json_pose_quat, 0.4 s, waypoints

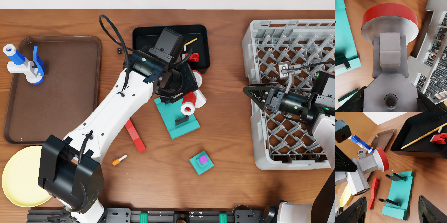R 350 -185 182, 45 85 -26, 49 -48 -72, 48. L 347 -17 188, 15 -51 -84, 29 -79 53, 37. Camera 29 38 898, 34 1 -94, 1 -100 0
{"right": {"position": [0.350, -0.185, 0.182], "rotation": [0.501, -0.788, -0.092, -0.346], "gripper": 0.048}, "left": {"position": [0.347, -0.017, 0.188], "rotation": [0.277, 0.947, 0.162, 0.033], "gripper": 0.037}}

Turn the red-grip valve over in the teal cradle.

{"right": {"position": [0.354, -0.190, 0.193], "rotation": [0.489, -0.785, -0.104, -0.366]}, "left": {"position": [0.347, 0.001, 0.193], "rotation": [0.141, 0.954, 0.191, 0.184], "gripper": 0.000}}
